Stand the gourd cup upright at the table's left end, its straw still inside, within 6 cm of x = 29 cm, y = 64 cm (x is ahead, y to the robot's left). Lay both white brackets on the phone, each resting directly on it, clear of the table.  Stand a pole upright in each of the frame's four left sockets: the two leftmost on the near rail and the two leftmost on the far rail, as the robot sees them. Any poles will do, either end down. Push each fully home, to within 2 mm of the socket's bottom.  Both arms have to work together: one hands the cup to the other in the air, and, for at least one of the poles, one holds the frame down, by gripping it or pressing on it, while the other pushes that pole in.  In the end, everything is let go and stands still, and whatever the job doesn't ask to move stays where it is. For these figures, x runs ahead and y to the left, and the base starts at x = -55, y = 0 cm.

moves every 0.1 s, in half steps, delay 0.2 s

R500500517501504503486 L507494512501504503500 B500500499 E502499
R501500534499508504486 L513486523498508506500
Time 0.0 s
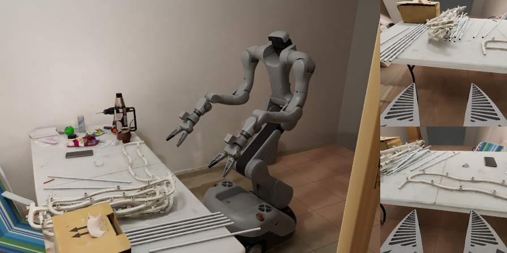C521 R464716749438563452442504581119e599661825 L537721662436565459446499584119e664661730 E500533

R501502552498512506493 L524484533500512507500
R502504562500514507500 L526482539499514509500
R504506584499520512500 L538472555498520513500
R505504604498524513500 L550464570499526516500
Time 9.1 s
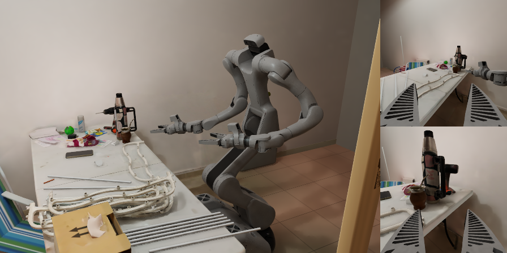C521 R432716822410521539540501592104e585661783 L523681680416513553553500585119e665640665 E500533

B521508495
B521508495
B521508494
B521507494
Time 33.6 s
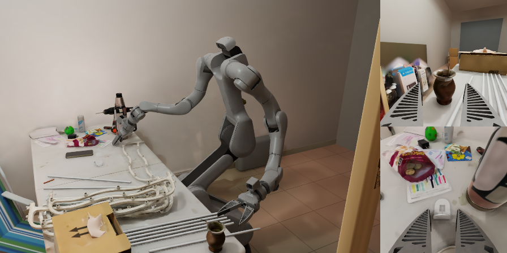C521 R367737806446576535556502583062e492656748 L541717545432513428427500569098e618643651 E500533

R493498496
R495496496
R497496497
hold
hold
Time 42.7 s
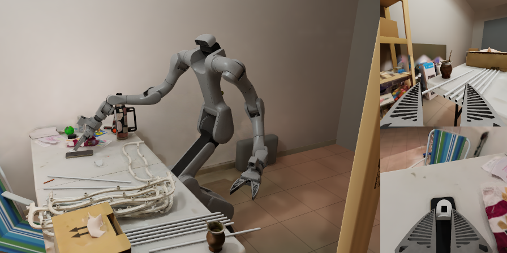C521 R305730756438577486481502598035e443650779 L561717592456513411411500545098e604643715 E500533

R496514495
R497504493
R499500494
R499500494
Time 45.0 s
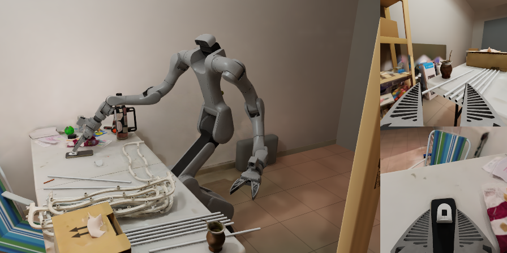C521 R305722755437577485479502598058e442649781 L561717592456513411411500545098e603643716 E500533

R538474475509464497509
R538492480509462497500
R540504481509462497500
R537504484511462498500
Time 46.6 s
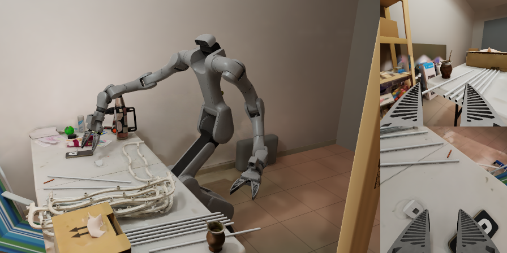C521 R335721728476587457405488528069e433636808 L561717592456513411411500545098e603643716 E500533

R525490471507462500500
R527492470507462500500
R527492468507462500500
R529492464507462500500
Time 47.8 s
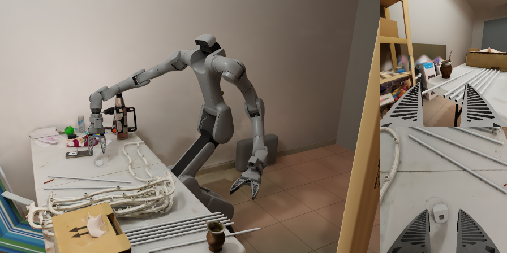C521 R356722713506594466409491458069e424630796 L561717592456513411411500545098e603643716 E500533

R504498493
R505500496
R505500496
R506500495
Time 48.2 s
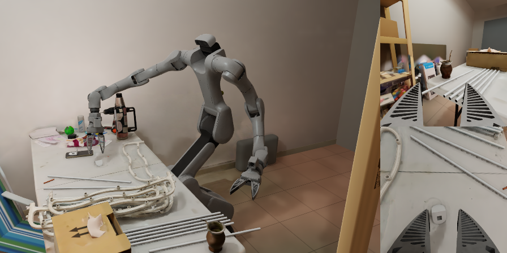C521 R355722712506594466410491458069e423629795 L561717592456513411411500545098e603643716 E500533

R505500496
R504500498
hold
hold
hold
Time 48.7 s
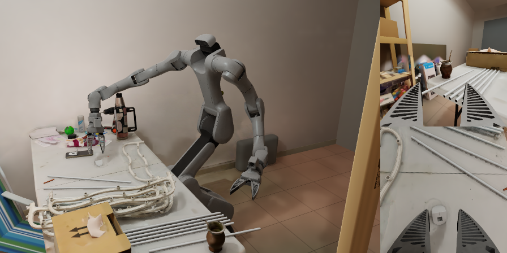C521 R356722712507594466410491458069e423629795 L561717592456513411411500545098e603643716 E500533

hold
R503510499
R504518498
R505540496499496502500
R508556496499494502500
R506562499
R502558501
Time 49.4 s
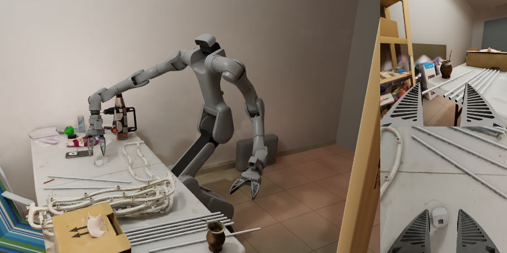C521 R358728711508593465411491456069e424631793 L561717592456513411411500545098e603643716 E500533

R499546502
R499532502
R497516501
R496506502
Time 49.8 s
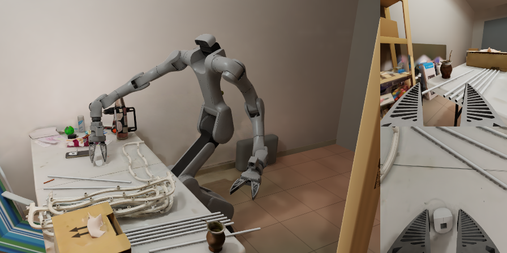C521 R358737711508593465411491455069e426633788 L561717592456513411411500545098e603643716 E500533

R495504504
R493502503
R495502504
R496502502
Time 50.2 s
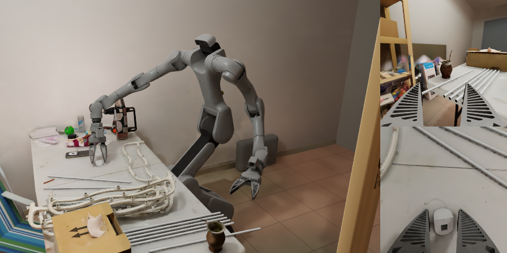C521 R359737711508593465411491455069e426634787 L561717592456513411411500545098e603643716 E500533

R496502502
R497502505
R498502503
hold
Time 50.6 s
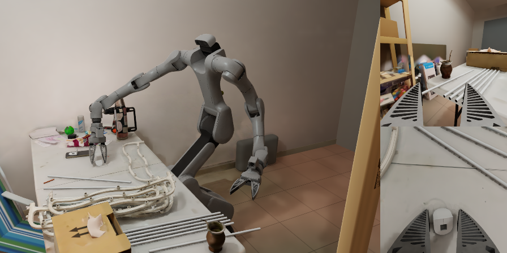C521 R358738711508593465411490455069e426634787 L561717592456513411411500545098e603643716 E500533

hold
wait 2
R500500500500500500495
R501500498500500500495
R501500498500498500493
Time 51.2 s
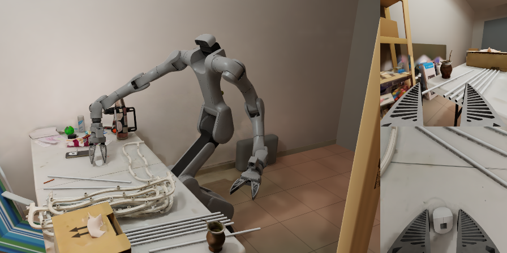C521 R358738711507593465411490455068e426634787 L561717592456513411411500545098e603643716 E500533

R500500500500500500493
R500498500500500500493
R498498499500500500493
R499500502500500500493
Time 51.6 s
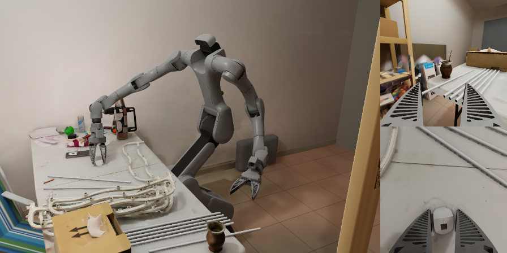C521 R358738711508594465411490455056e426634787 L561717592456513411411500545098e603643716 E500533

R500498500500500500493
R501498498500500500493
R499500502500500500493
R499500502500500500493
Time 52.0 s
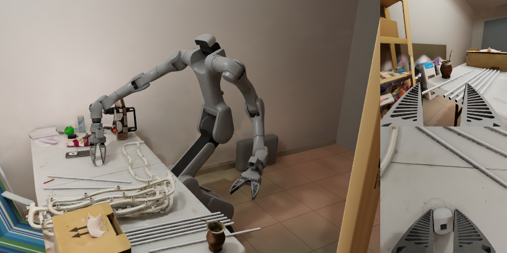C521 R358738711508594465411490455046e426634787 L561717592456513411411500545099e603643716 E500533

R500500500500500500493
R500500500500500500495
R500500500500500500507
R500490500
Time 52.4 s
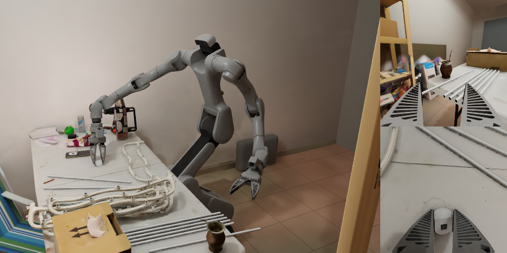C521 R358738711507594465411490455045e426634787 L561717592456513411411500545099e603643716 E500533

R500480500
R499452502
R499432502
R484428520500516500500
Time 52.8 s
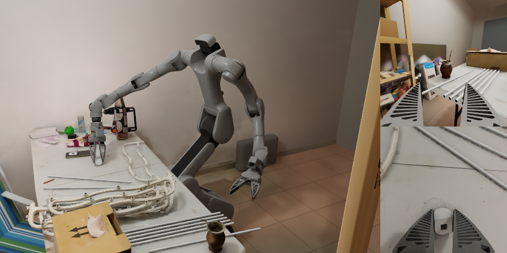C521 R358733711507594466412490454045e425632791 L561717592456513411411500545099e603643716 E500533

R465430537500530500500
R458464554501536498500
R456490557501540498500
R456502557501542498500e502488533
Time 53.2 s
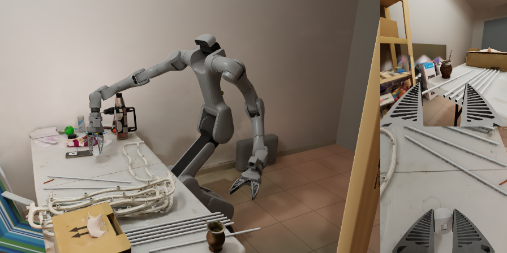C521 R350720718500594465404490473045e424628800 L561717592456513411411500545099e603643716 E500533

R458504558500540500500e503490528
R449498557500540500500
R455502556501540498500
R456506557501540498500
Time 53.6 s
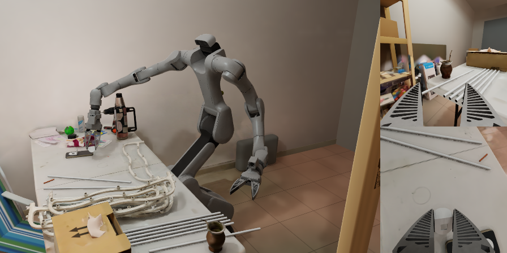C521 R338720729491594466400490501045e424627804 L561717592456513411411500545099e603643716 E500533

R457504556500542500500
R458506558500542500500
R461508558501540498500
R461510553499538497500
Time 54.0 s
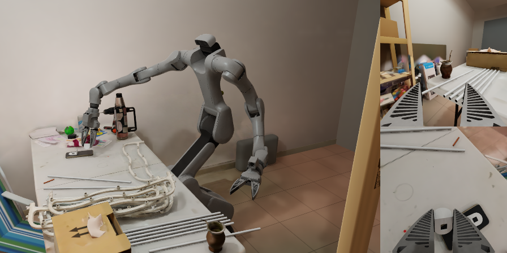C521 R328720740482593470404490526045e425627803 L561717592456513411411500545099e603643716 E500533

R461512546498538499500
R469530535498530499500
R483552525499522497500
R491556506498512499500
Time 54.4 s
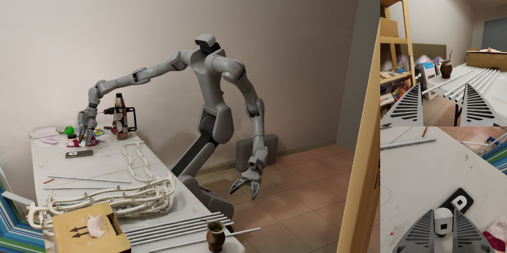C521 R319723752475594475414490550045e424629800 L561717592456513411411500545099e603643716 E500533

R497550491
R500536490
R501526496
R498512496
